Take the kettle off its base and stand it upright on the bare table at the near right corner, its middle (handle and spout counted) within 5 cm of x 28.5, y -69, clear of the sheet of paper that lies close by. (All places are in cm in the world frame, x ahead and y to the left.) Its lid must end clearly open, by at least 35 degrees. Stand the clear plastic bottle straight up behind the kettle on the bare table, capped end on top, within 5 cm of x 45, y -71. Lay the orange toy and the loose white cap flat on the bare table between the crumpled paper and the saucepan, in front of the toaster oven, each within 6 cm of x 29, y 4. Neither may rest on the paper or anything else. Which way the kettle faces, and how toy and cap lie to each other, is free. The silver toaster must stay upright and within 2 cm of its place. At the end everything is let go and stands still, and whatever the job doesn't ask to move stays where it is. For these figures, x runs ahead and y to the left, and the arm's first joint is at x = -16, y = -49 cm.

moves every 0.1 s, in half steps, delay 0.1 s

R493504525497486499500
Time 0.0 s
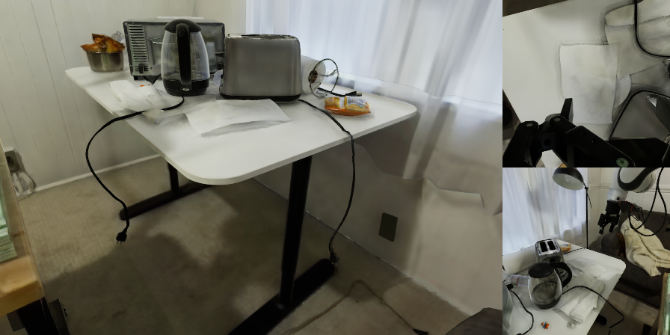C528 R468493423503598520457483589087e370391351

R487508550497474497500
R483510577494460496495
R484512593494452494495
R494508573494462494500
R499510574494460494500
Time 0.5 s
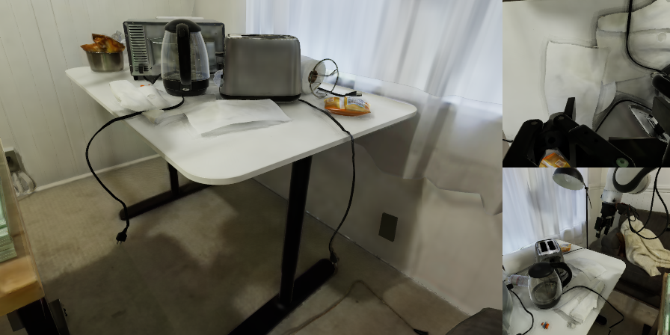C528 R463495433501598518442485580082e372390354

R502510577493456492500
R507506561494466494500
R502508571493462492500
R500510578493458492500
R503508562494464494500
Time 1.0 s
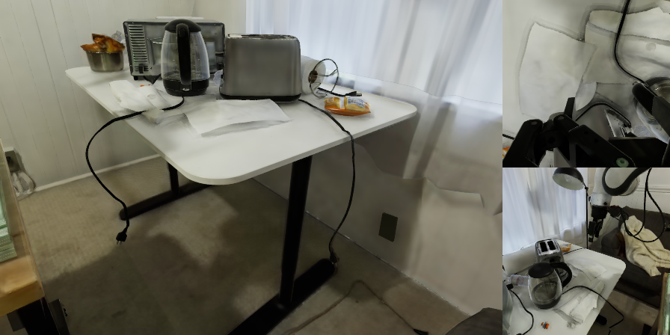C528 R460497445499599515425489566082e378390360

R500508571494462494493
R500510578493456492493
R503506562494464494494
R498508572494462494500
R498508578492458494500
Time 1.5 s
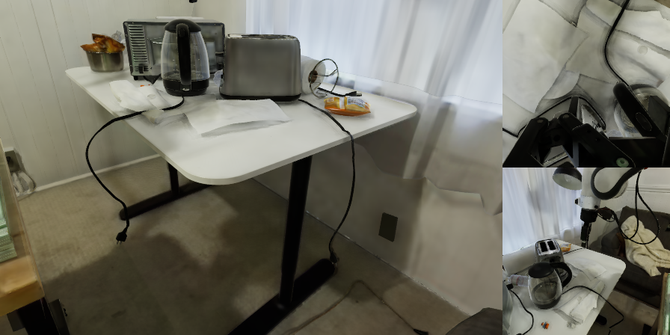C528 R457499457499599513412493547075e383391367

R501506563494464494500
R497506570492462494495
R495508575490456495495
R498504559492464494500
R495506569490462495500
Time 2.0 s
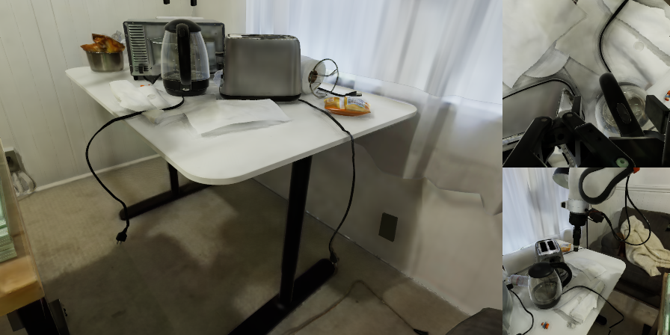C528 R455501471500600510403498524070e388393375

R493508576490458495500
R496504560491464497500
R496504564492464496496
R499504561492464496500
R498504559492464496500
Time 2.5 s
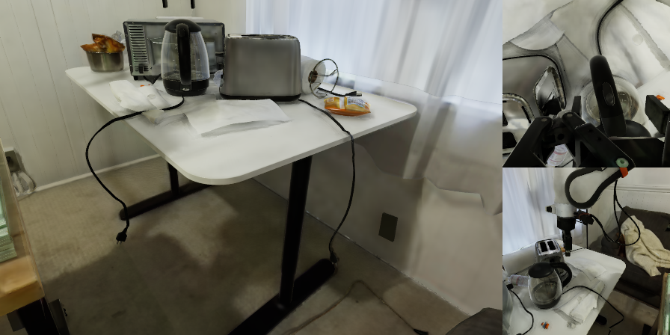C528 R452503482501600507400500504068e392396382

R502502544492474496500
R502500539492478496500
R504500532492480496500
R502498531493480498500
R503498528495482497500
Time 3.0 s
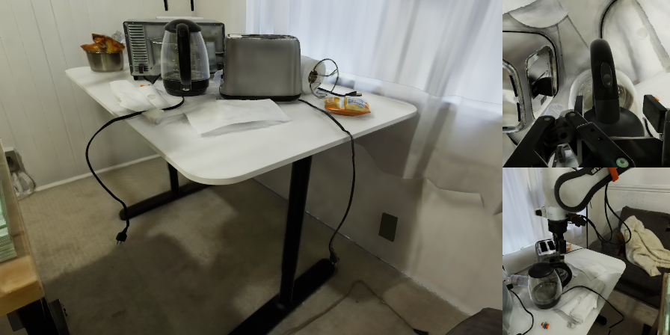C528 R451504490502600505401502490066e395398388

R502496525495484497500
R503496522495484497500
R502496520495486497500
R502496520495486497500
R504496518495488497500
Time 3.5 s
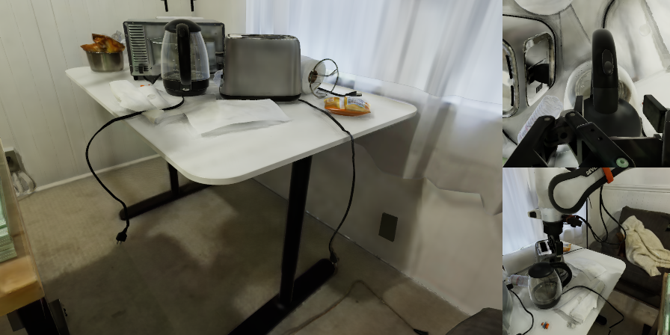C528 R450505494502600504402502482066e396400391

R506496511495492497500
R506496506495494497500
R507494502495494497500
R506494500496496499500
R506492500
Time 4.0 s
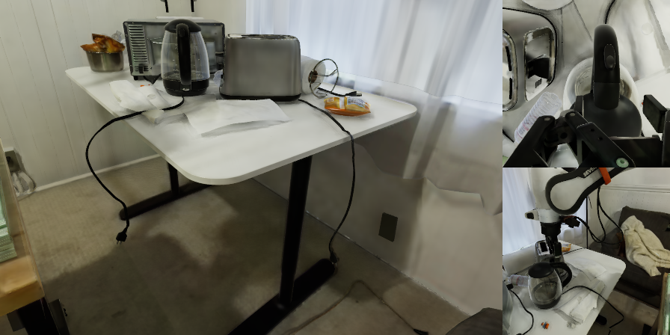C528 R450505495502600503402503479066e397401392

R505494503
R503496503
hold
hold
hold
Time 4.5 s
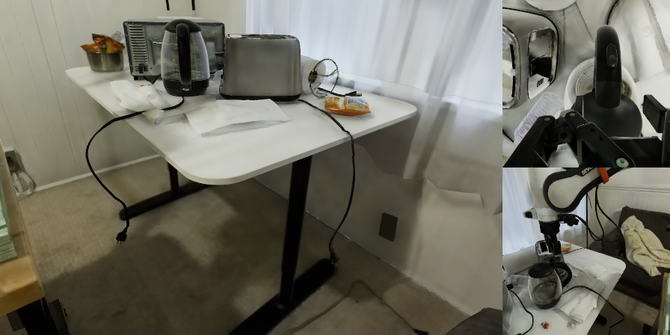C528 R450504496502600502403503478066e397402393

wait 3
R501530496502506499500
R502554493502510499500
R504570492502514499500
R504578494501514497500
R505570496503510497500
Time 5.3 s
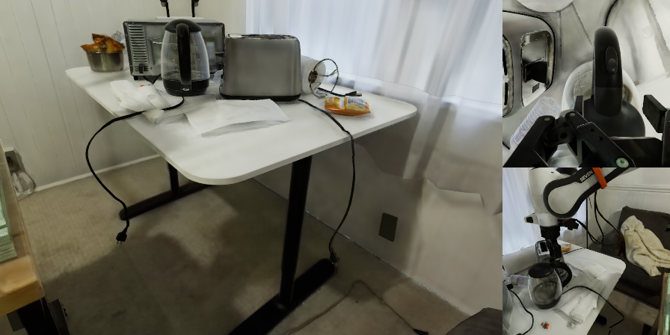C528 R450511495501600500402501480066e399403395

R506558498505508496500
R506546498505508496500
R505536496505508496500
R505530496505508496500
R505526496504508494500
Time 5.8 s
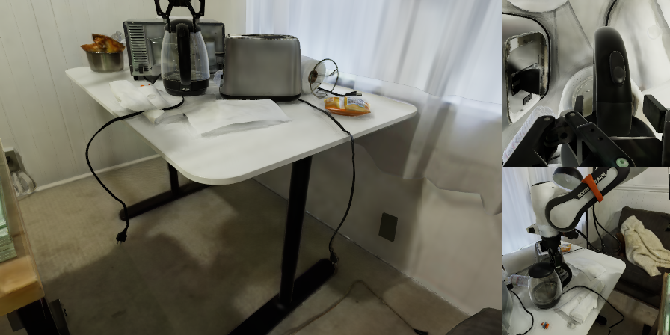C528 R450520495501600499402500481066e401405398

R505526496504508494500
R505526496504508494500
R503526497505506496500
R503520497505506496500
R503514497507506496500
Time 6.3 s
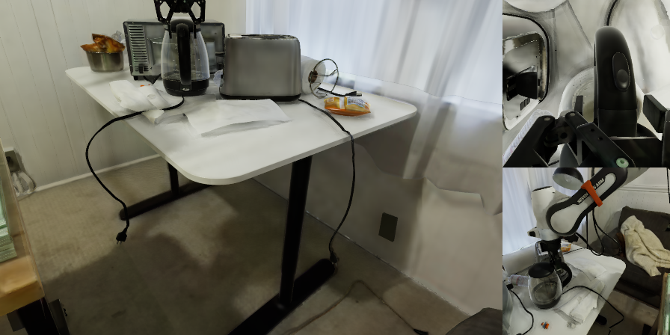C528 R450523495501600499402501481066e402406399

R505508496507506496500
R504506494505506496500
R504504492505506496500
R504504492505506496500
R502504493505506496460
